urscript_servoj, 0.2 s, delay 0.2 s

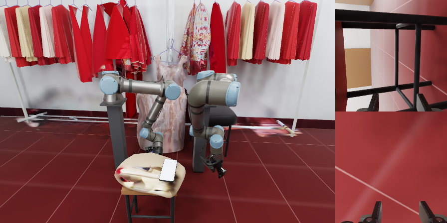R joints -106 -5 126 -200 -84 40, -297 -418 223, 16 -13 -98, 83 55 7, 53. L joints 194 -189 -110 -6 21 216, -311 -4 257, -95 0 -31, 31 0 -95, 53. Camera -1245 -116 1074, 92 3 -38, 4 -100 0
servoj([-1.8579, -0.0850, 2.2071, -3.4895, -1.4688, 0.7005]) # right
rq_move(101) # right
servoj([3.3806, -3.2941, -1.9144, -0.1004, 0.3645, 3.7700]) # left
rq_move(101) # left

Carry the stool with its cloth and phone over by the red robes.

servoj([3.1236, -3.4222, -1.7246, 0.5628, 0.3487, 3.0100]) # left
